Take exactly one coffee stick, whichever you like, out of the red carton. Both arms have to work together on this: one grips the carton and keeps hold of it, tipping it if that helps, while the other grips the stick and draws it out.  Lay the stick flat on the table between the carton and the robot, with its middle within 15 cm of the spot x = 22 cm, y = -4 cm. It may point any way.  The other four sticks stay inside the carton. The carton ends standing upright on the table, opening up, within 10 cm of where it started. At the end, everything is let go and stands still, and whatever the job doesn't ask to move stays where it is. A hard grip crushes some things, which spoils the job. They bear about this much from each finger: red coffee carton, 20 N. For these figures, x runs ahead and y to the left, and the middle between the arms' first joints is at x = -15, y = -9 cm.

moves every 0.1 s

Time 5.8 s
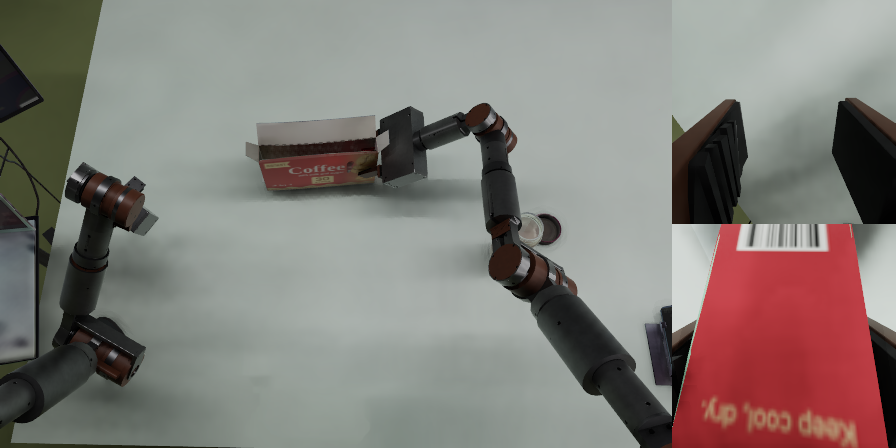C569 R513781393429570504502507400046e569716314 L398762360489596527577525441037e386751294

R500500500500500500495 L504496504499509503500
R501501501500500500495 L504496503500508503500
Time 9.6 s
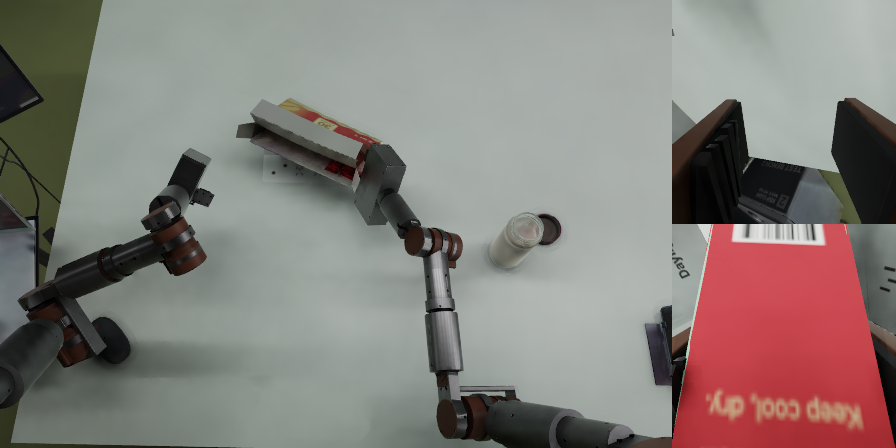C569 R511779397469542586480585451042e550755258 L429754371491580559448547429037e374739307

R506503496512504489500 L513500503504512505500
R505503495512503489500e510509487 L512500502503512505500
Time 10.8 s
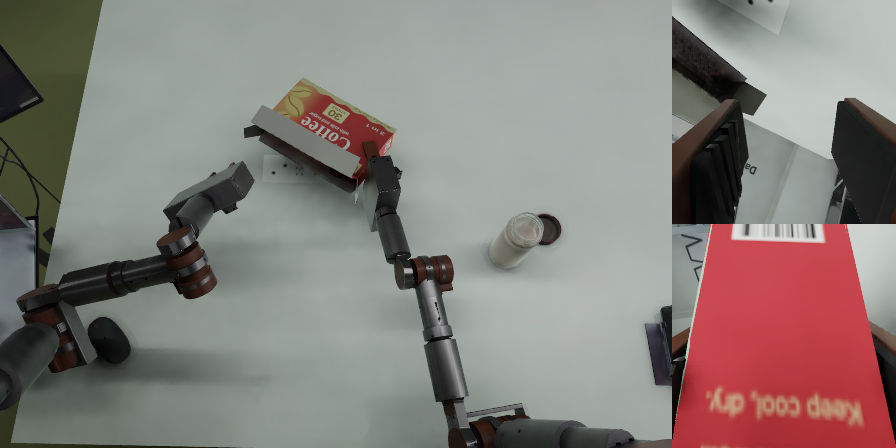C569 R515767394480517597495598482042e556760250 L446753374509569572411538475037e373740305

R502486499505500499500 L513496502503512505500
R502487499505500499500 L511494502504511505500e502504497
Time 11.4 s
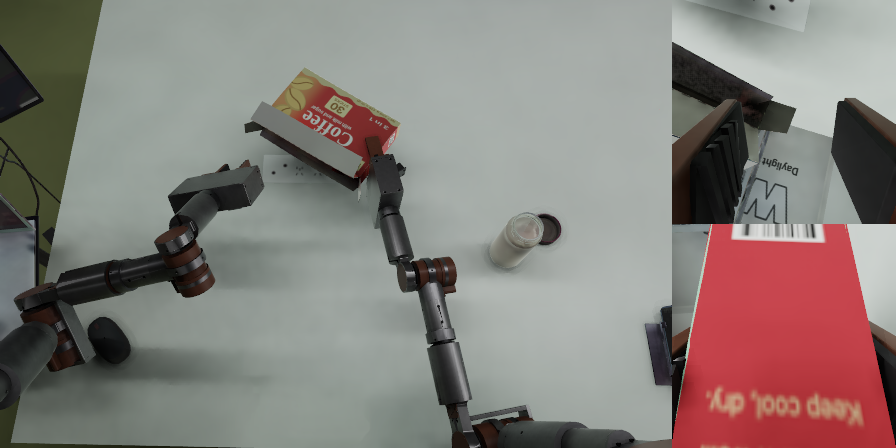C569 R516760393480509598498600491042e558761249 L452750375518566573404528499037e373740305

R502486499505500499500 L510492502504512505500e502503498
R502487499505500499500 L511493502503511505500
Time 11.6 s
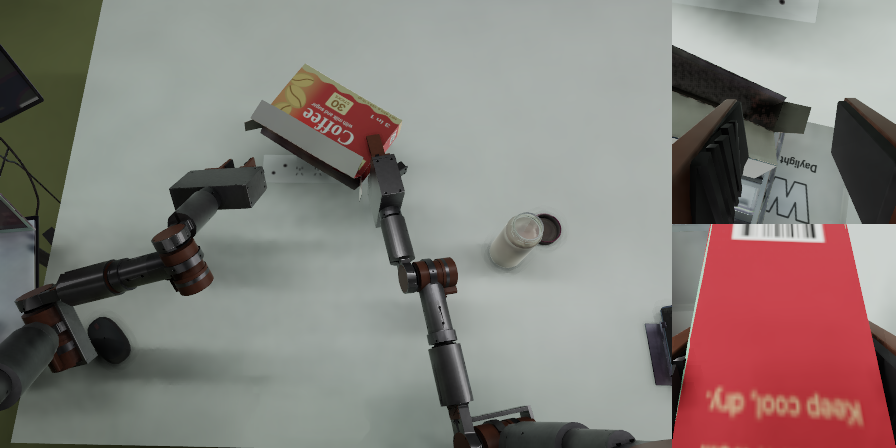C569 R517757393480505598499600495042e558762249 L454748376523564573403524508037e373740305

R502487499505500498500 L511492502503511505500
R502487499505500498500 L511491502503512505500
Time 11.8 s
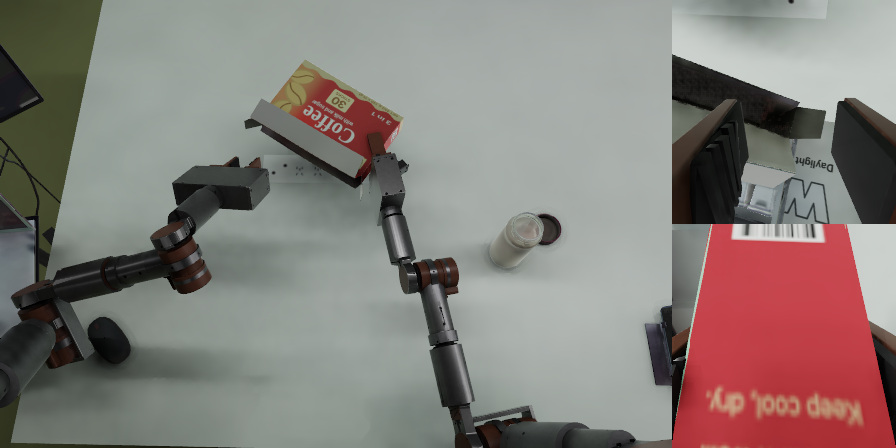C569 R517755393480502598500600498042e559762248 L457747376527564572404520518037e372738307

R502487499504500499500 L510492502503512505500e502499501
R502493499 L505495502502506503500e505505497
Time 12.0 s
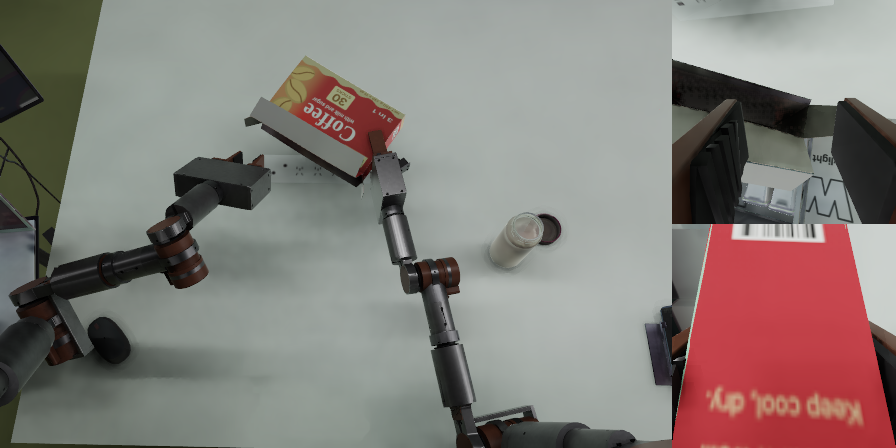C569 R518752392480499598501600501042e560762248 L459744377530563572405516526037e372738307

R501498499
hold
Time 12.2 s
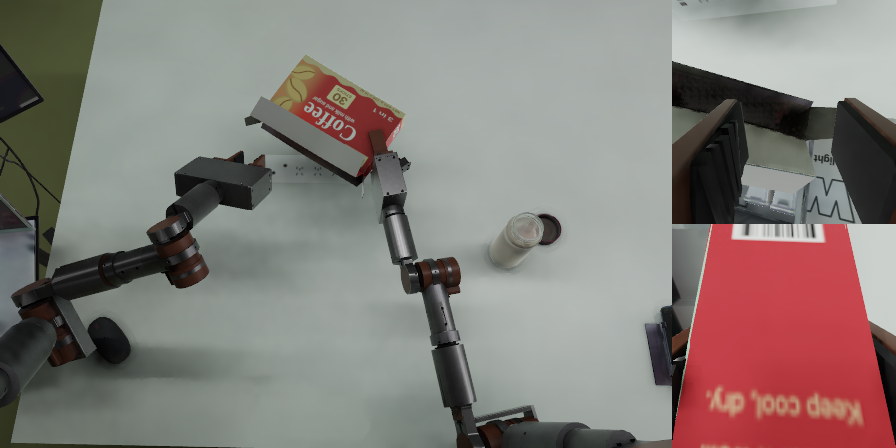C569 R518752392480499598501600501042e560762248 L459744377530563572405516526037e373738307

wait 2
L508503497501502501500e507505497
L529513489502507503500e524516489
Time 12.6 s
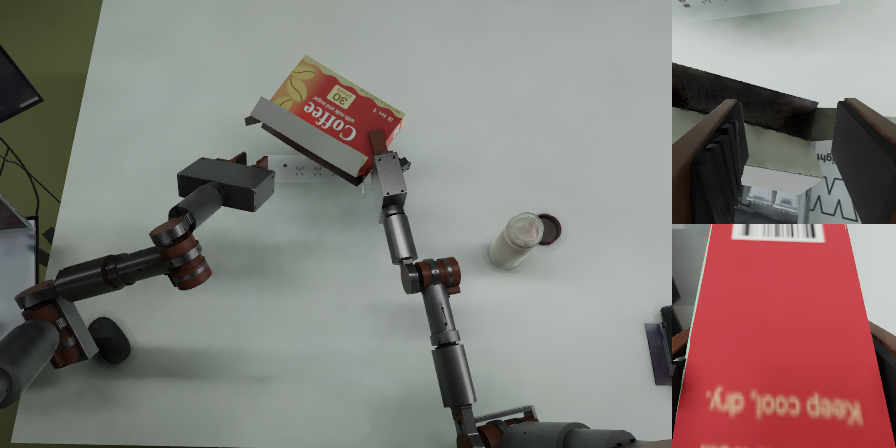C569 R518752392480499598501600501042e560762248 L462745375532562572405514529037e376740305

L553523478502513506500e544526479
L568525470503516507500e556529471
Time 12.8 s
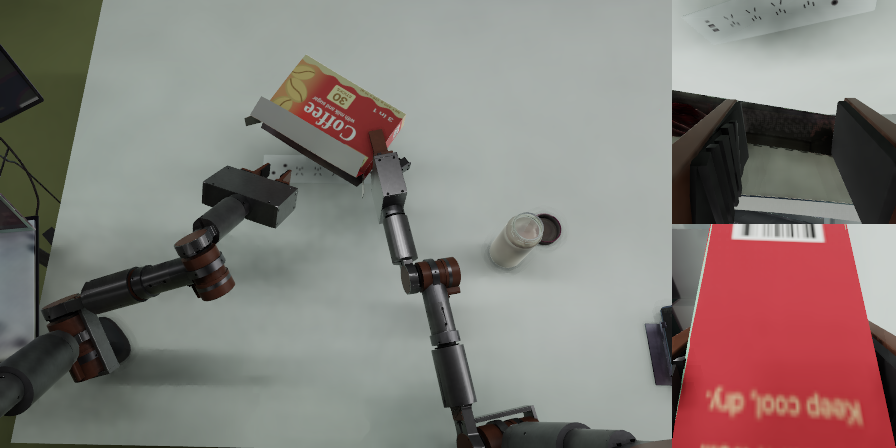C569 R518752392480499598501600501042e560762248 L475750370536562569409508540037e385746300

L570520466504516506500e558525466
L559514468503513505500e549518468
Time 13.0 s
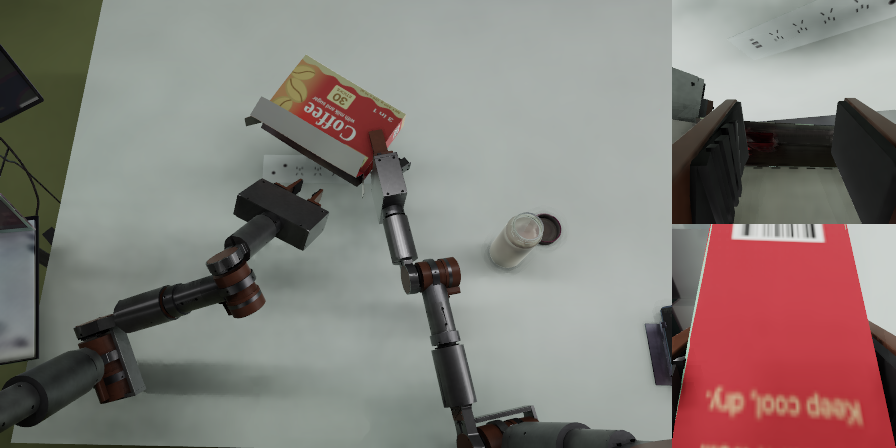C569 R518752392480499598501600501042e560762248 L489754363541562567414502551037e397751293

L537508478502508503500e531510479
L515502491501503501500e512504491
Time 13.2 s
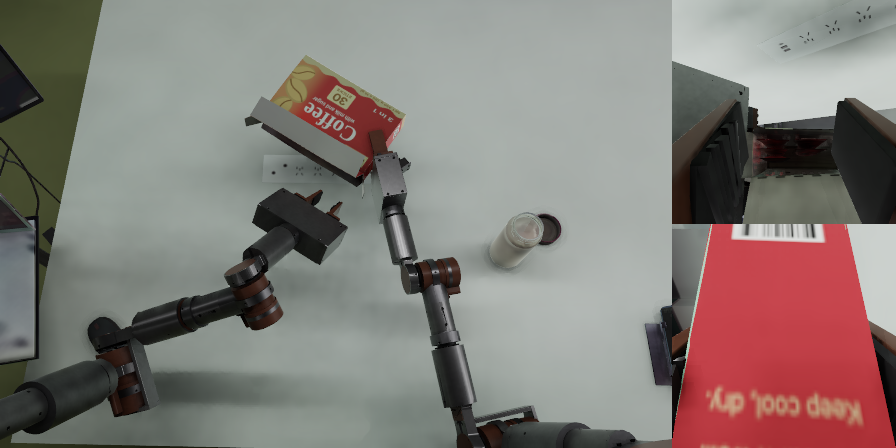C569 R518752392480499598501600501042e560762248 L495755359543562566416500555037e402753290

L503500499
hold
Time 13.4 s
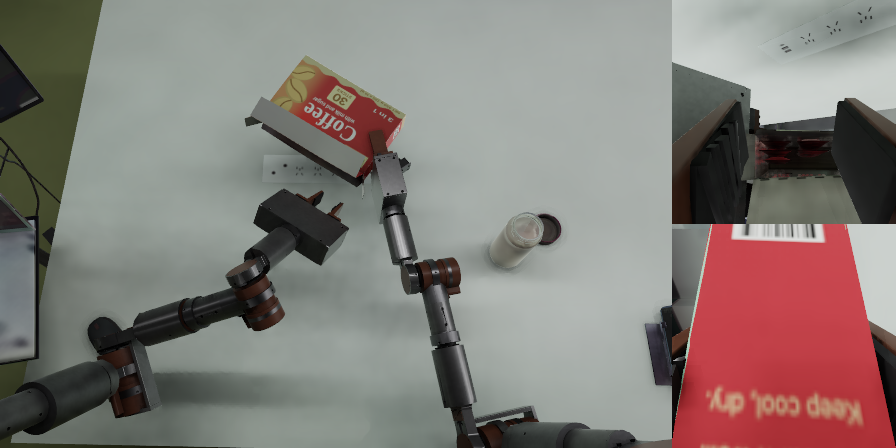C569 R518752392480499598501600501042e560762248 L496756359543562566416500555037e403753289

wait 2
L502502505501500499495
L505503509502500499495
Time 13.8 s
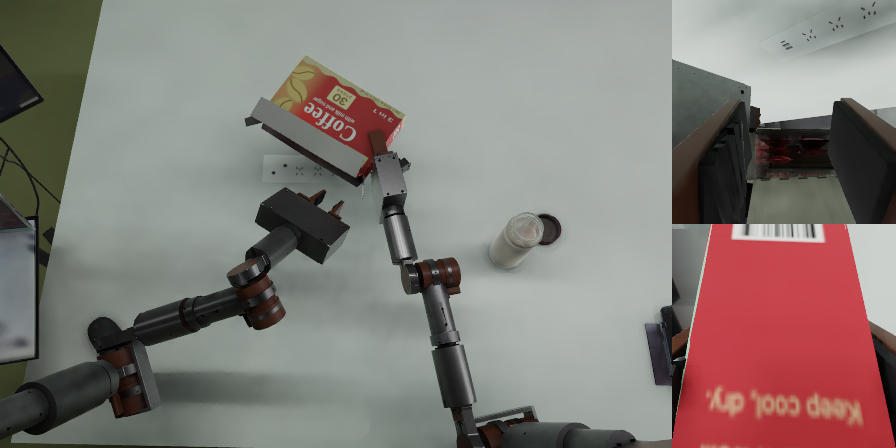C569 R518752392480499598501600501042e560762248 L497757361543561567416500555033e403753289

L505504510502500500494
L505504511503500499494
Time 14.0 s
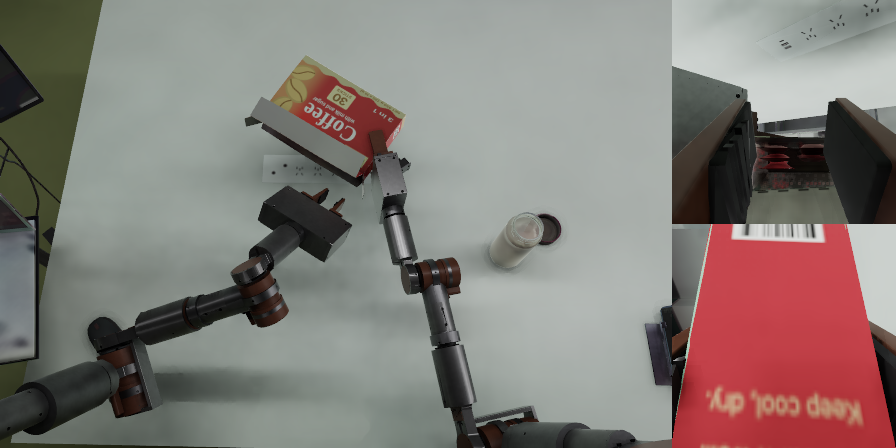C569 R518752392480499598501600501042e560762248 L498757363544559567417499555029e403753289

L505504511503500499494
L505505511502500499494
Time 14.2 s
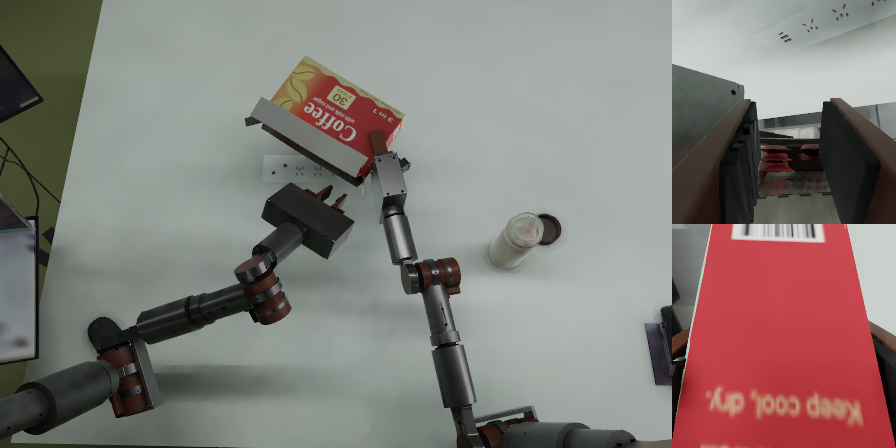C569 R518752392480499598501600501042e560762248 L499758365545558569417499555024e403753289

R500495500504500498500 L505504511503500499500
R500490500508500495500 L505504511503499499500
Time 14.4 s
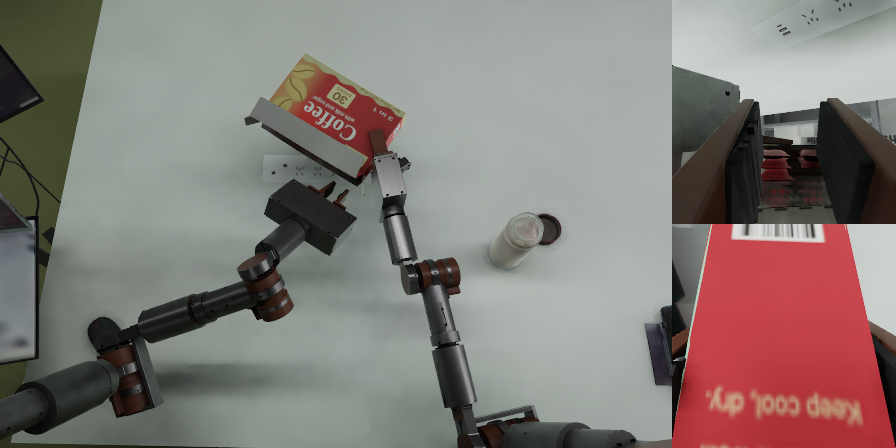C569 R518750392480495598503600506042e560762248 L500759367545555570416498555023e403753289

R499490499509500494500 L504503508502499499500
R499489499509500494500 L503502506502500499500
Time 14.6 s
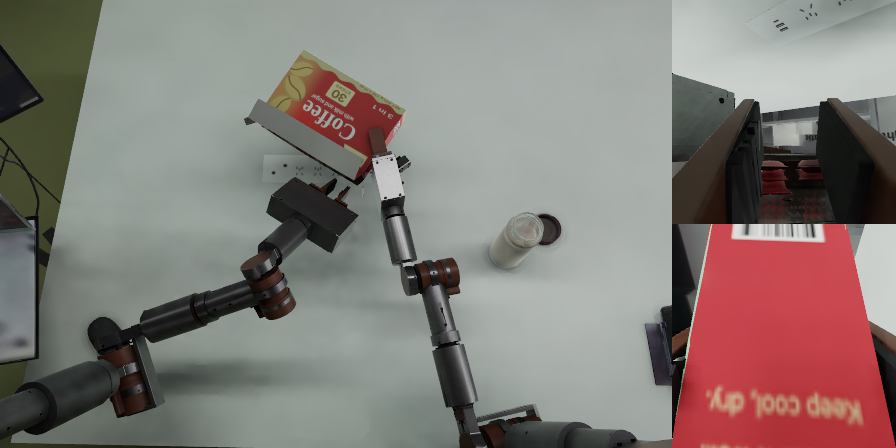C569 R517747392480488597509598514042e561763249 L501760369545553571416498555023e403753289

R499489498508501495500 L502502504
R499489498508501495500
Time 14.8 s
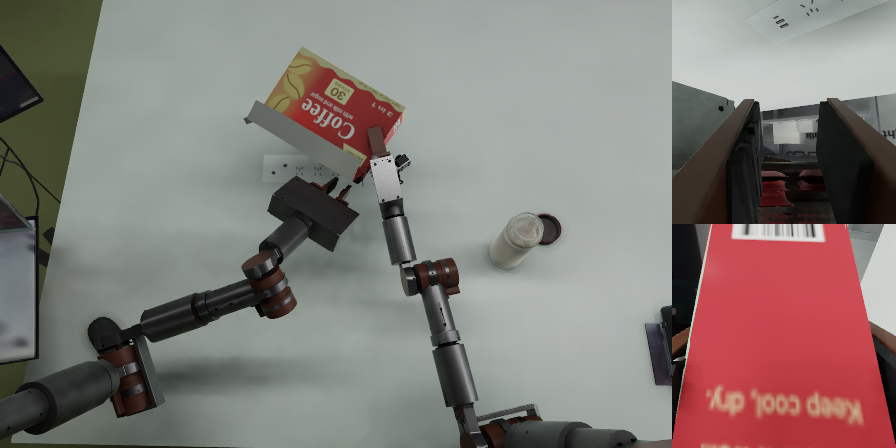C569 R517745391480483597513597519042e561763249 L501760370545553571416498555023e403753289

R499490498508500494500
R499490497508500494500
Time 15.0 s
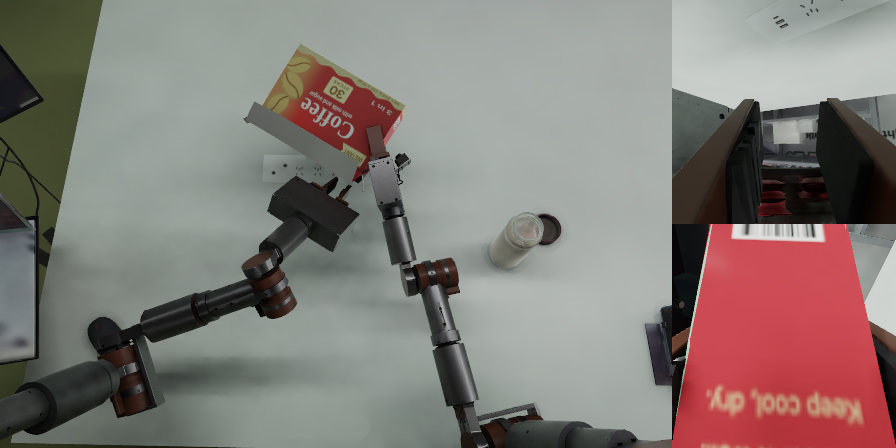C569 R517743391479478595517595525042e562763249 L501760370545553571416498555023e403753289

R499490497509500495500
R498490497509500495500
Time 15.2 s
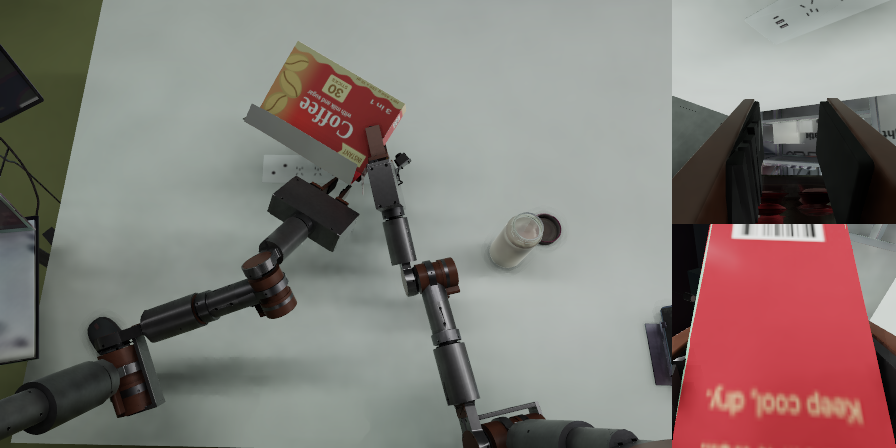C569 R516740390478472594521592532042e562763250 L501760370545553571416498554023e403753289

R499495498504500497500
hold
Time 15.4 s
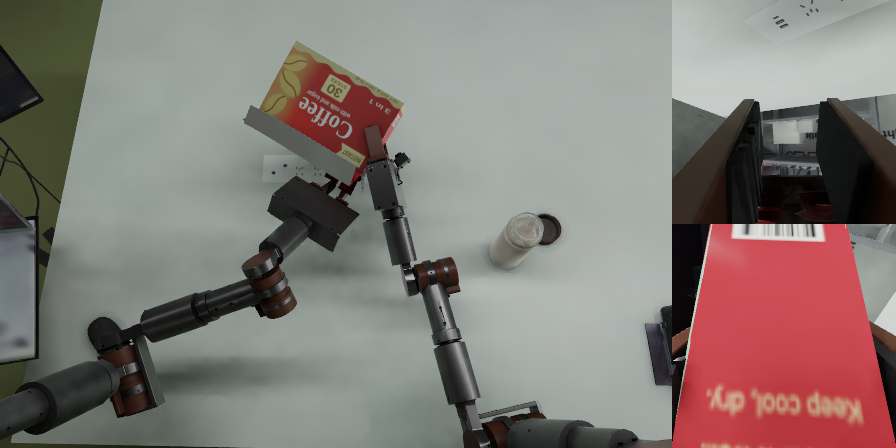C569 R516740390478471593522591534042e563763250 L501760370545553571416498554023e403753289

R501505502496500502500
R501510504492500505500
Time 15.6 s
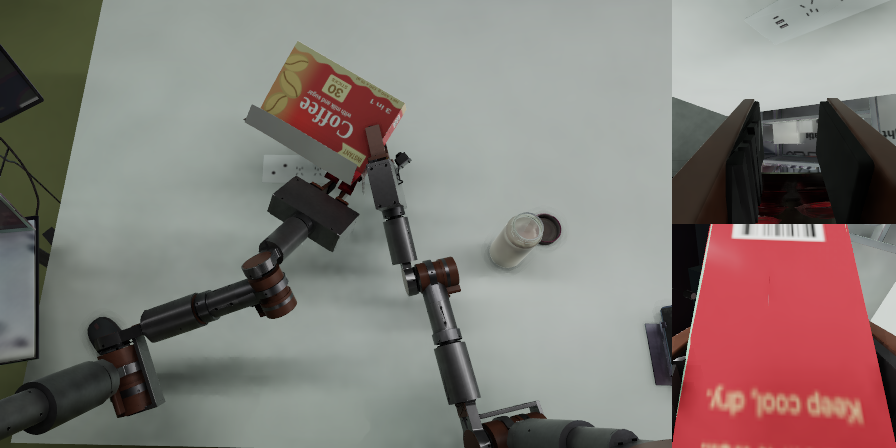C569 R517741390478474594520593530042e563763250 L501760370545553571416498554023e403753289

R502510503492500506500
R502510502492500506500
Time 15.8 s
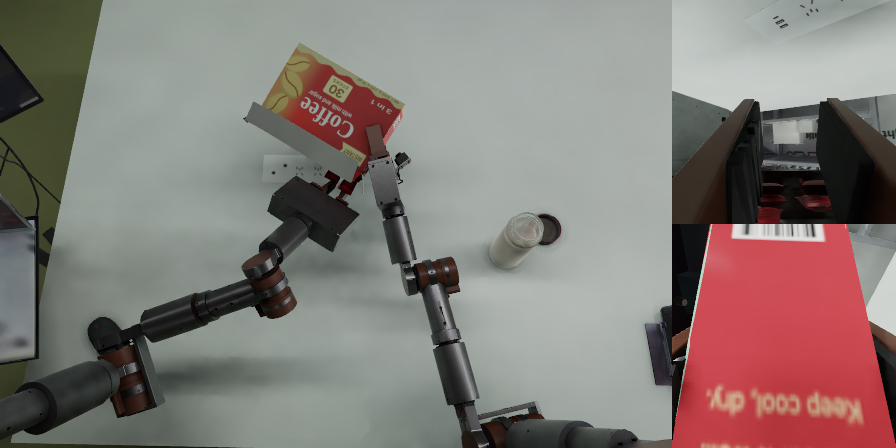C569 R517743391479479596516596524042e562763250 L501760370545553571416498554023e403753289

R501510502492500505500
R501511502492500505500
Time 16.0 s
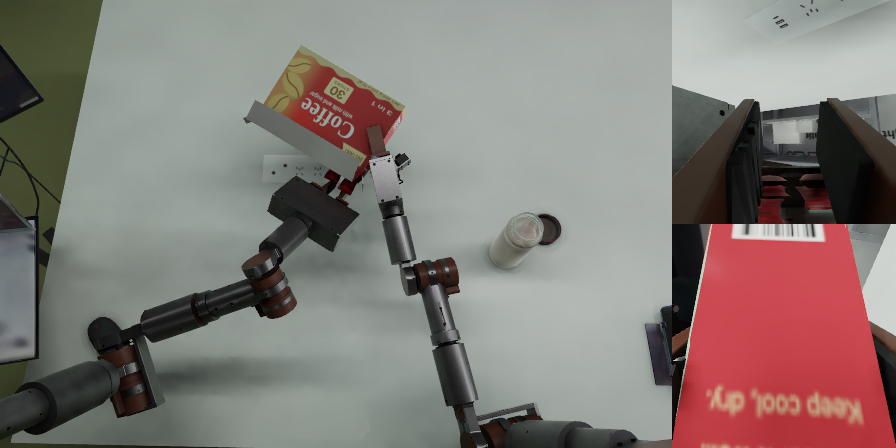C569 R517745392480485597512598518042e561763249 L501760370545553571416498554023e403753289

R501511502491499506500
R500510502491499506500
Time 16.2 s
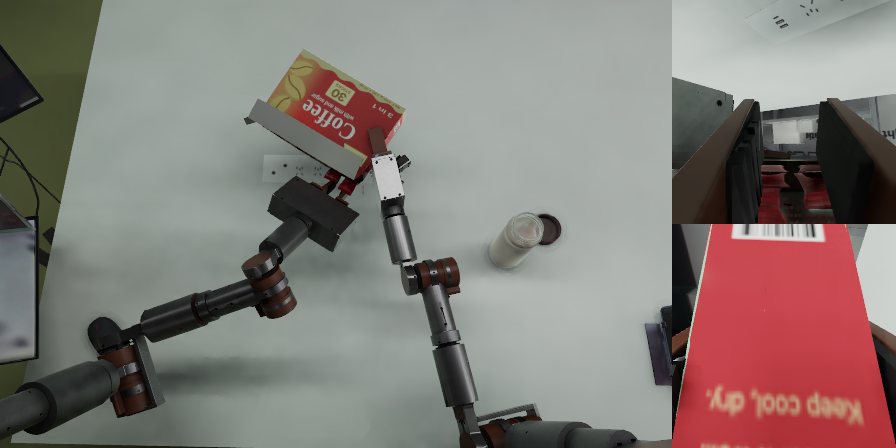C569 R518749392480491598507599510042e561763249 L501760370545553571416498554023e403753289

R500510501492500506500 L497500495499500501500
R500511500492500506500 L494500490
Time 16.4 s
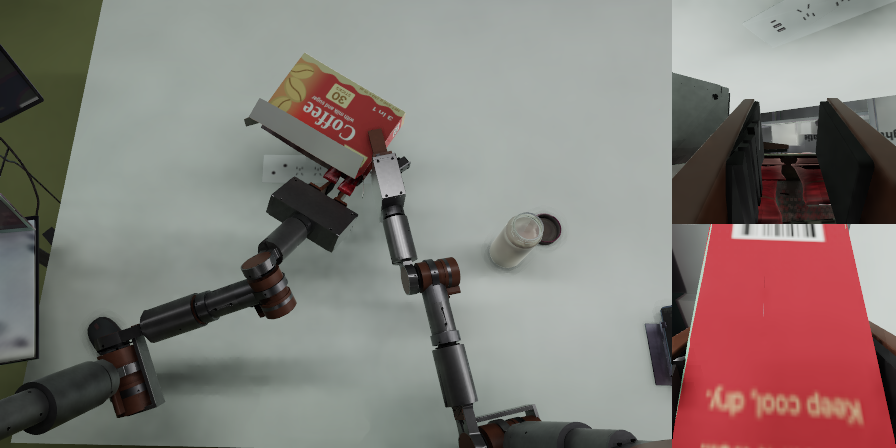C569 R517751392480497598503600504042e560763249 L500760369545554571416498554023e403753289

R500506500495500503500 L494499489498500502500
L494499489497500502500
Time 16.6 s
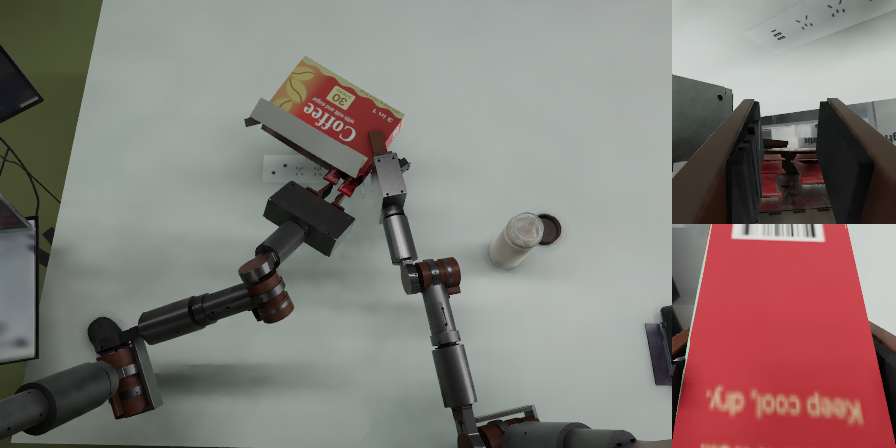C569 R518752392480499598501600501042e560762248 L499760366543556570416497554023e403753289

L496495491498500501500
L496494491498500501500
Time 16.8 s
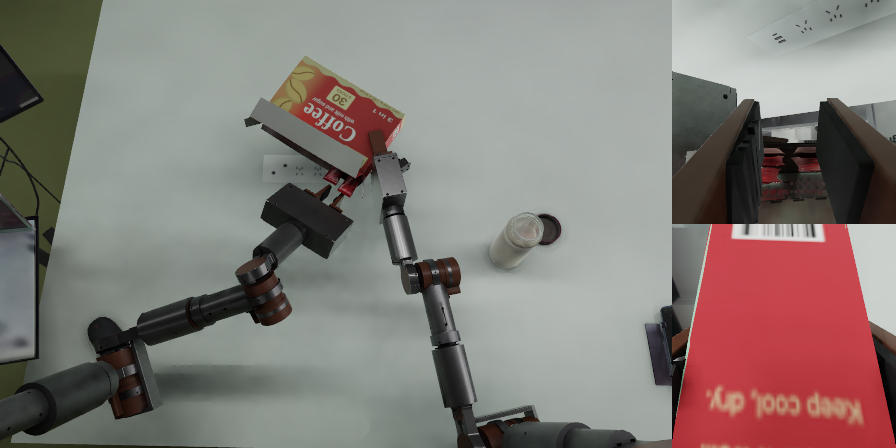C569 R518752392480499598501600501042e560762248 L497759364542558569416498554023e403753289

L498492492498500502517
L500490494498500502517
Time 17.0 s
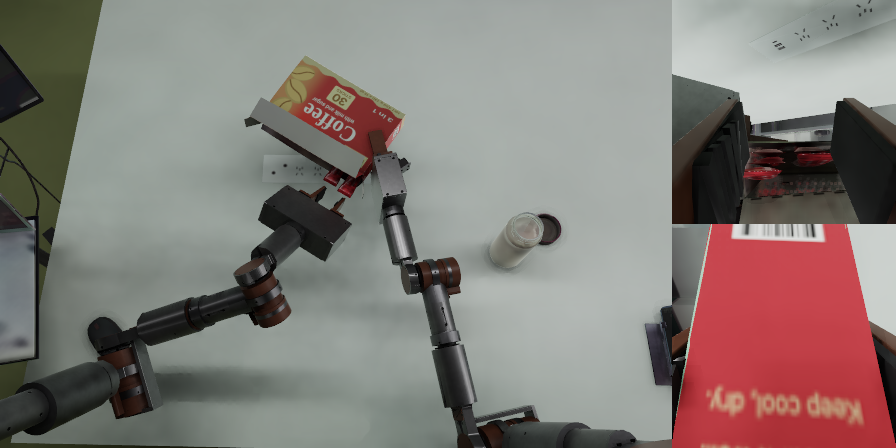C569 R518752392480499598501600501042e560762248 L497758363541560568416497554038e403753289

L501493496
L501494498499501500500
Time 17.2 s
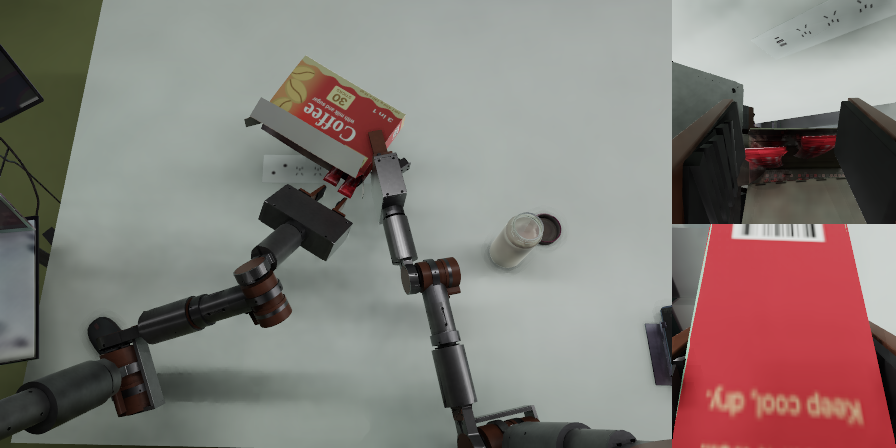C569 R518752392480499598501600501042e560762248 L497756362542561567416497554039e405752290

L501492498498501501500
L502492498
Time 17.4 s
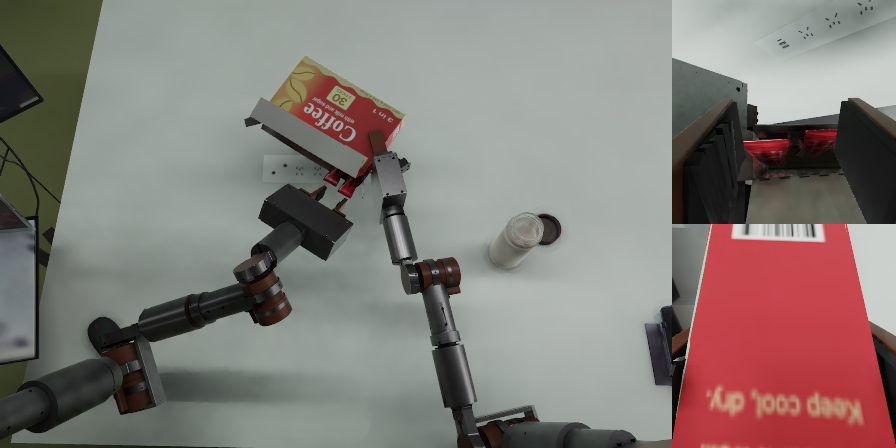C569 R518752392480499598501600501042e560762248 L497755361541562567416497554039e405751291

L503493499499500501500
L502494499
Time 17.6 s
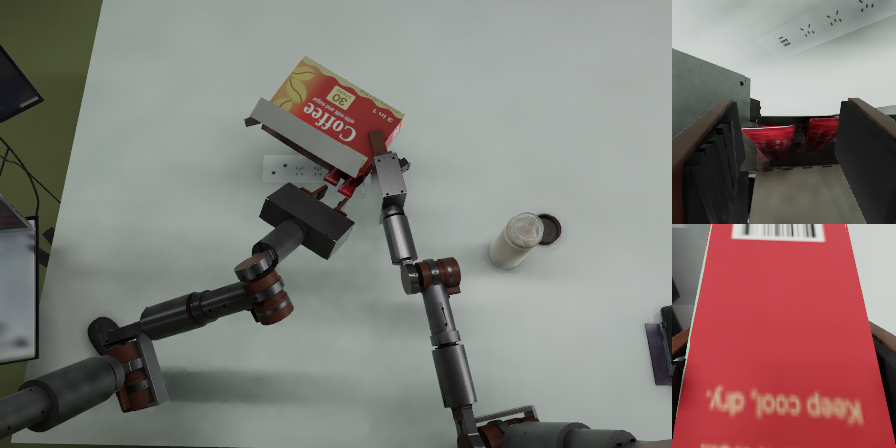C569 R518752392480499598501600501042e560762248 L498753361541563566416497554039e407750291

L502493499499500501500
L501494499e501493509
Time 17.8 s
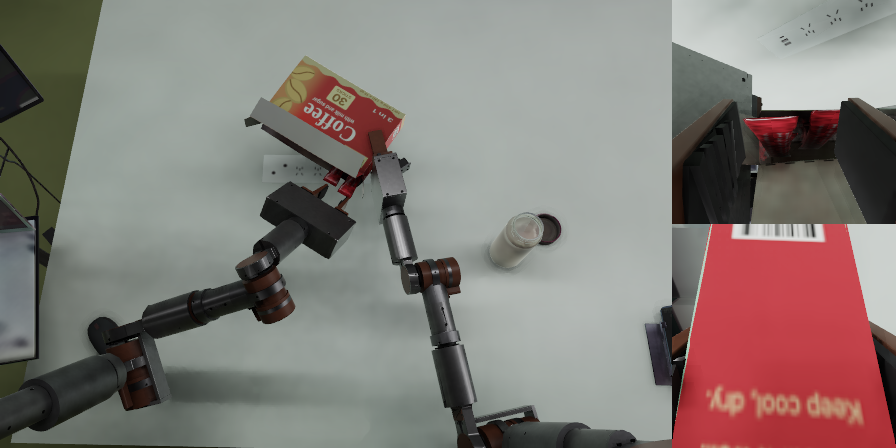C569 R518752392480499598501600501042e560762248 L498752361541564566416497554039e408749292

L502494500e499493509
L501495500499500501500
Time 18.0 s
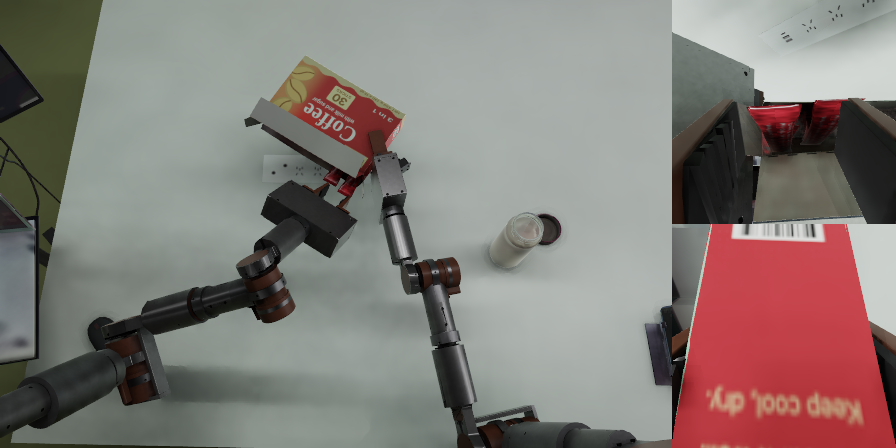C569 R518752392480499598501600501042e560762248 L499751361540564565416497554039e408747294

L501496499
L502496500
